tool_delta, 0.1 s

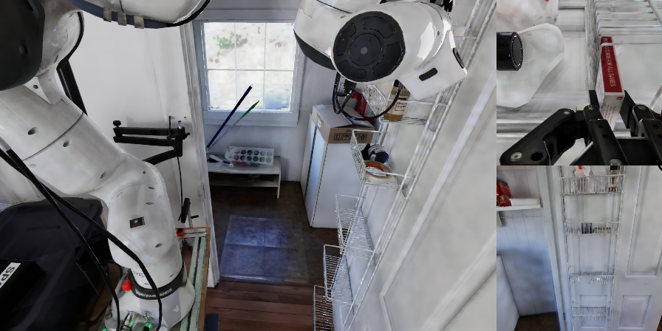R 366 28 530, 69 0 72, -1 -100 0, 26. Camera 661, 1 53 85, 100 -1 0

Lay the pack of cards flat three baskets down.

R496502506500499500474
